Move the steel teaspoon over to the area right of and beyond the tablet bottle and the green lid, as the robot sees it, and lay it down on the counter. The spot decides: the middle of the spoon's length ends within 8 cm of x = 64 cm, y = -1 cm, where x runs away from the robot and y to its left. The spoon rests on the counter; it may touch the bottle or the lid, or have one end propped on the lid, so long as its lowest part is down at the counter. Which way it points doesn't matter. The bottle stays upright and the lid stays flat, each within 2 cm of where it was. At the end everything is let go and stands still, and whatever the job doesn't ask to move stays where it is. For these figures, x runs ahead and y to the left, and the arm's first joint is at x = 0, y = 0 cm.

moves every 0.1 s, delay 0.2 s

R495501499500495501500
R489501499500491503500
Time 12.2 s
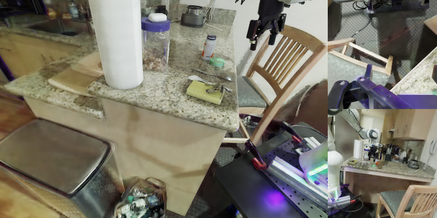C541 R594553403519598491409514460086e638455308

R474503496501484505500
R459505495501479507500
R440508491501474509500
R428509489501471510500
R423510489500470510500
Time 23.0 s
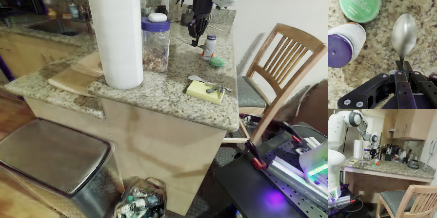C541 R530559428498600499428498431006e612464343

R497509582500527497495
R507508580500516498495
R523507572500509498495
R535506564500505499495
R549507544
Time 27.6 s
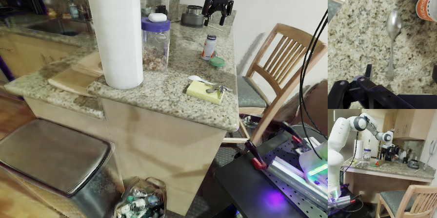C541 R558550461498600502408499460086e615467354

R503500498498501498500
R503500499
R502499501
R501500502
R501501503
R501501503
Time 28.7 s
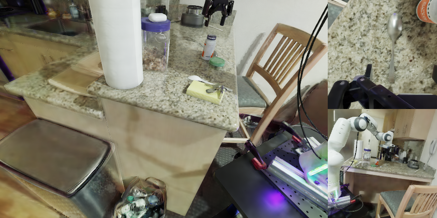C541 R559550460500600500408500461086e615468354

hold
hold
hold
hold
hold
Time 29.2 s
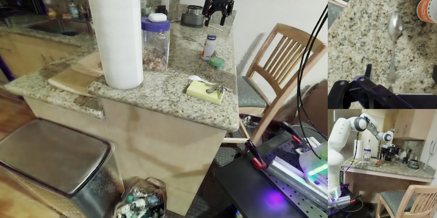C541 R559550460500600500408500461086e615468354

hold
hold
hold
hold
hold
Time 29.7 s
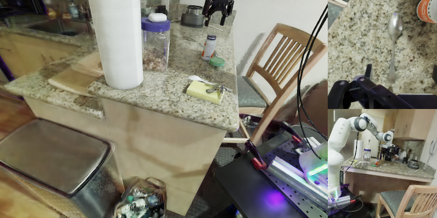C541 R559550460500600500408500461086e615468354

hold
hold
hold
hold
hold
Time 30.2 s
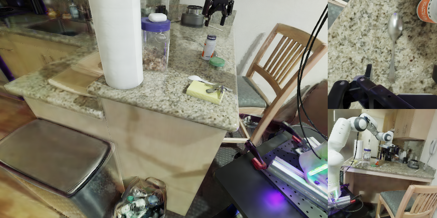C541 R559550460500600500408500461086e615468354

done
